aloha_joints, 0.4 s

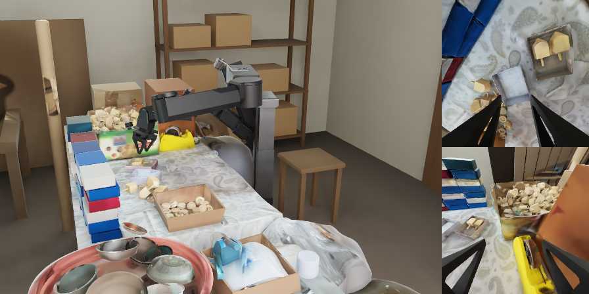R joints 18 5 -2 -149 -3 -2 63, 400 -215 196, 93 0 -37, 1 -100 3, 99. L joints 88 -30 -106 108 91 47 -65, 556 113 133, 19 1 -98, -51 -85 -11, 48. Torso joints 100. Base. Camera 386 1969 816, -9 -94 -34, -100 9 0
[1.539, -0.531, -1.853, 1.879, 1.582, 0.823, -1.129, 0.48, 0.309, 0.087, -0.031, -2.593, -0.056, -0.034, 1.092, 0.99, 0.100, 0.000, 0.000, 0.000]

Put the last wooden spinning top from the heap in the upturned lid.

[1.570, -0.702, -1.931, 2.034, 1.430, 0.708, -1.089, 0.50, 0.309, 0.087, -0.031, -2.593, -0.056, -0.034, 1.092, 0.99, 0.100, 0.000, 0.000, 0.000]
